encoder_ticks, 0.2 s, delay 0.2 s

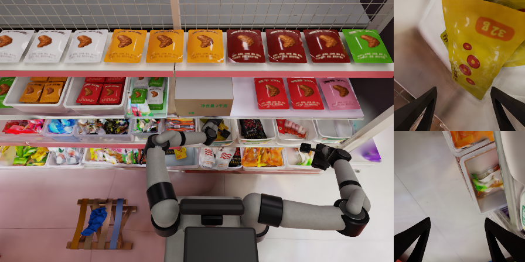R joints -76 94 -86 -90 11 5 -56, 301 -535 540, 11 -4 -99, 91 -39 12, 69. L joints -76 11 -95 -83 -9 44 -28, 548 -25 483, 66 -3 -75, -62 54 -57, 71. Camera -106 33 1592, 47 2 -88, 2 -100 -1
1187,3116,1070,1028,2178,2108,1415,69,1184,2170,965,1108,1950,2551,1734,71

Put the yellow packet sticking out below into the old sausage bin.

1187,3116,1070,1028,2178,2108,1415,70,1190,2190,981,1079,1969,2571,1755,72
